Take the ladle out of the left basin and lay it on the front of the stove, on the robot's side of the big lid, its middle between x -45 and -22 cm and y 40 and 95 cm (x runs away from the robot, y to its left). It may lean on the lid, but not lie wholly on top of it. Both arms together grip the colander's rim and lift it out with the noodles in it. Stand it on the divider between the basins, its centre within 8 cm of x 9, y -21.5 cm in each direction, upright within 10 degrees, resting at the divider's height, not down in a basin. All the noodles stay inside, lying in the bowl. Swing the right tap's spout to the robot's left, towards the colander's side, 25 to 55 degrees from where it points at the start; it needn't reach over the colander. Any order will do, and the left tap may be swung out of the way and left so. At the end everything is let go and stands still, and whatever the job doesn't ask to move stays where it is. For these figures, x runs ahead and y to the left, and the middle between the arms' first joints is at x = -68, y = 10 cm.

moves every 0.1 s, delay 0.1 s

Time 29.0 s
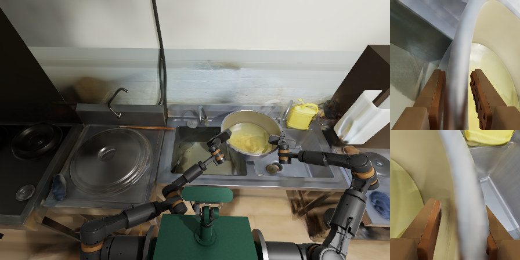C550 R637749439536566566591490460018e655663340 L546749450532555577576436514016e471734342

R501503500 L502501500
R502503501 L503501500
R502502501 L503501500
R501502500 L503501499
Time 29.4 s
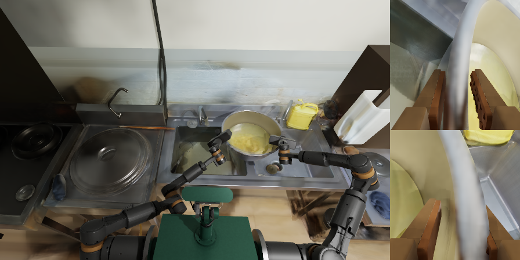C550 R638750439536566566591490461018e655664340 L547750449532555577575436514017e470734343

R501502500 L502500499
R501502500 L502500500
R501502500 L502500500
R500502500 L501501500
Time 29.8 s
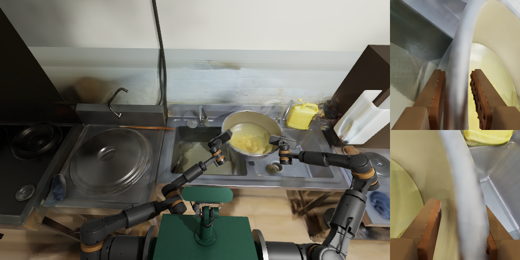C550 R638750439536566566591490461018e655664340 L548750449532554577575436514017e470734343

R499503500 L501502499
R500503500 L501501499
R500503500 L501502500
R500503499 L501502500
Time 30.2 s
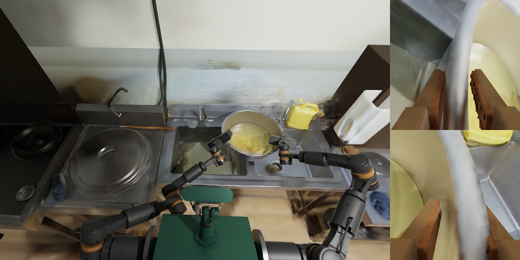C550 R638751439536565567591490460018e655665340 L548751450532554578575436513017e470734342

R500503499 L501502499
R500504500 L501503499
R500504500 L501503500
R500502499 L501502500
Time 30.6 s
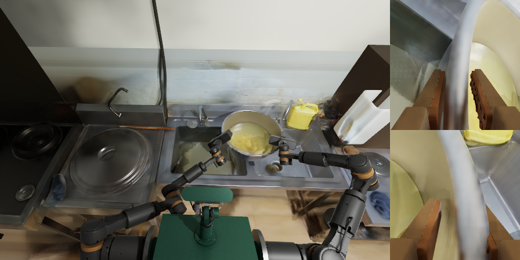C550 R639751439536565567591491460018e656665340 L548751450532553578576436513017e470734342

hold
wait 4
R500501500499499500519 L501501499500499499520
R500501500499499500519 L501501499500499499520
R500500500501501501514 L501501499500501502515
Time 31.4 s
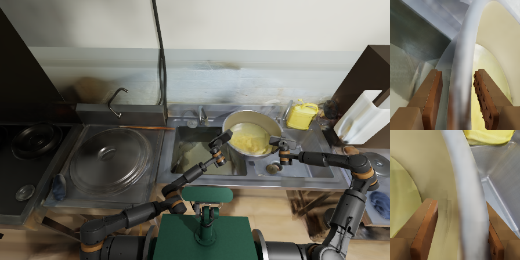C550 R639752439536565566591488461028e656665340 L549750449533552578573433514027e470734342

L499502500
hold
hold
hold
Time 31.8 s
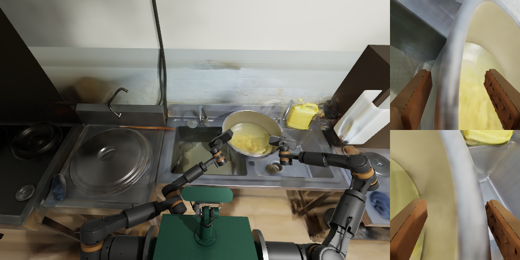C550 R639752439536565567591489461037e656665340 L549749449533552579574434513036e470734342

R500492502 L495494499
R500484504 L490488498
R501480508 L486484497
R502477512 L483481496
R501480512506499500518 L489486497
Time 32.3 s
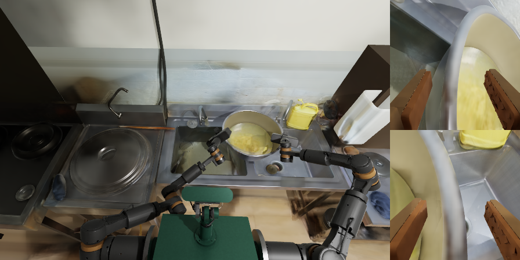C550 R641747441537566565591488460037e656663339 L544744448533552579574434513036e470736342

R499485510511498499518 L495492497
R498489507511498498509 L497494496
R499494503506499499500 L499496498
R499495503506499499500 L499497498
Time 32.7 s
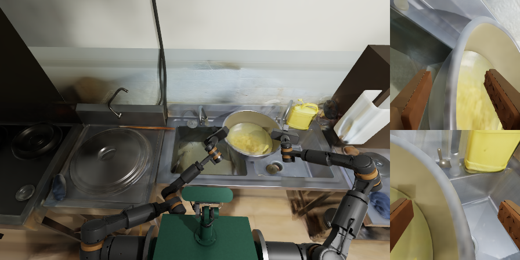C550 R639739446536556575592493461055e656663338 L542740447533552579574434513036e469738341

R499491506509499498500 L498495498
R499492506508499499500 L498494498
R499493505507499499500 L498495498
R499494504507499499500 L498496498
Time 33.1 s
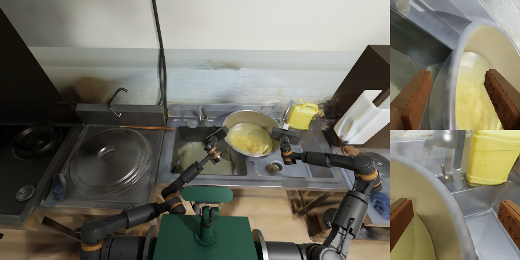C550 R639735448536545582592495462055e657664338 L540738447533552579574434513036e469738341

R498494504507499499500 L499496498
R499495504506499499500 L499497498
R499495504505499499500 L498497498
R500495503505499499500 L499498498
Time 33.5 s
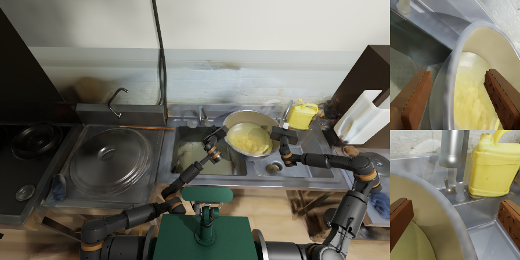C550 R638733450536536586593497463055e658667339 L540737446533552579574434513036e469738341

R499496503504499500500 L499498499
R500498502503500500500 L499498499e496501503
R500498502503500499500 L500498499
R499497502503499499500 L499498500
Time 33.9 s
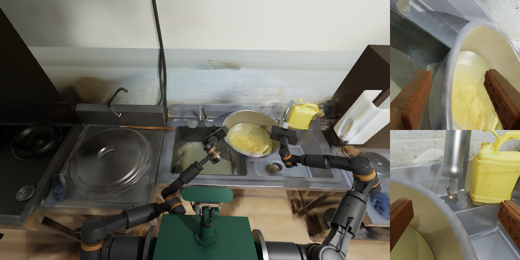C550 R638731451535531588593498464055e659668339 L540736445533553578574434513036e469738341

R499497502503499500500 L499498499
R499497502503500500500 L499498499
R500498501
R499498501502499500500 L500499500
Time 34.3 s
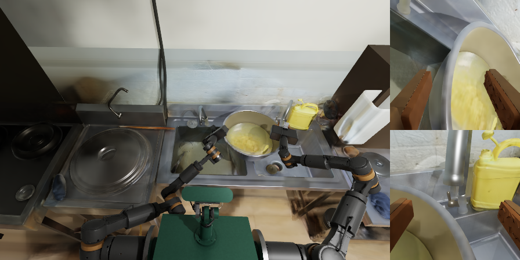C550 R638730452535526590593499464055e659669340 L539735445533552578574434513036e469738341

R499498501503499499500 L500499499
R500499501 L499499499
R500498502501500500500
R499497502502500500500 L500499499
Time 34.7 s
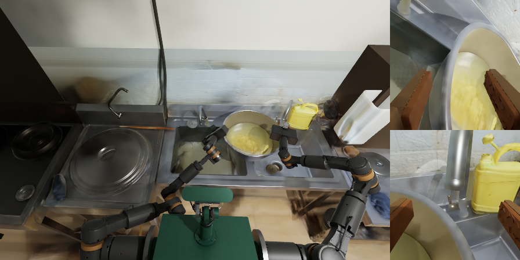C550 R638729452535524591593499465055e659670340 L539734445533552579574434513036e469738341

R499498501502499500500 L500499499
R500499501502499500500 L499499500
R500499501502500500500 L499499500
R499498501502500499500 L500499499
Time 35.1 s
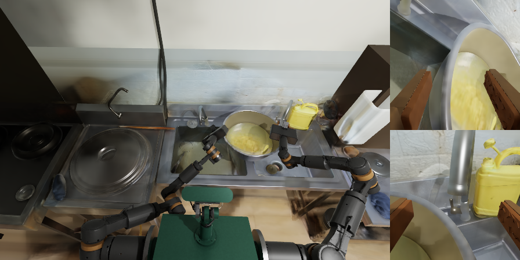C550 R638728453534520592594500465055e659670340 L539734444533552579574434513036e469738341

R499498501 L500499499
R500498501502500500500 L499499500
hold
hold
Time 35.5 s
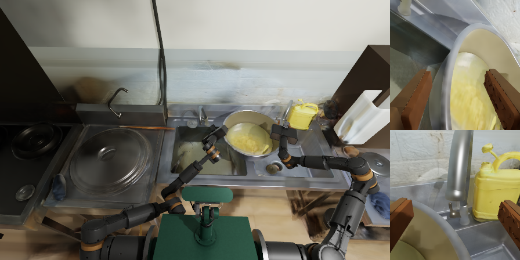C550 R638727453534518592594501465055e659671341 L539734444533552579574434513036e469738341

hold
hold
R501501506
R503503512
R503502513
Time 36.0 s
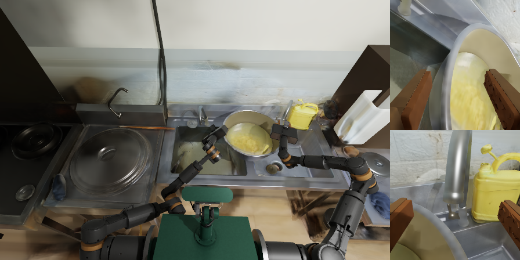C550 R640727455535517592593500464055e658671341 L539734444533552579574434513036e469738341

R503502513
R503502511
R502502511
R501502513
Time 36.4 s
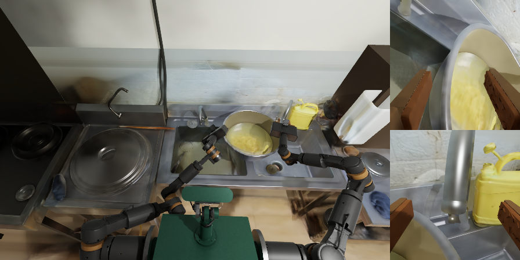C550 R641728460535517592593500465055e657673343 L539734444533552579574434513036e469738341

R500502514
R501502513
R501502510
R497502510
